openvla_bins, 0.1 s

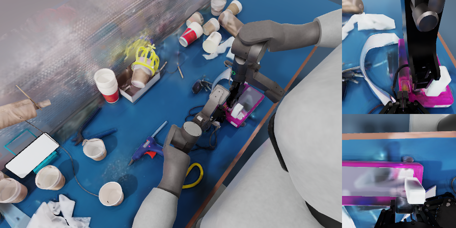R 234 -45 823, 7 54 84, -66 65 -37, 31. L 196 -24 848, 60 -34 72, 73 60 -32, 1. Camera 765, 1 -49 -87

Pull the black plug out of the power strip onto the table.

129 127 125 128 128 128 0 128 128 128 128 128 128 4
